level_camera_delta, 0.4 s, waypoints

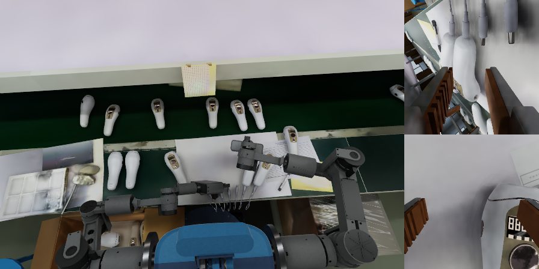R 191 1038 449, 12 93 35, 98 -5 -20, 62. L 86 1047 269, 82 53 20, -57 77 29, 21. Camera 1124, -2 89 46, 100 2 0

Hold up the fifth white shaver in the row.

R503483436510514498499 L500500500500500500498
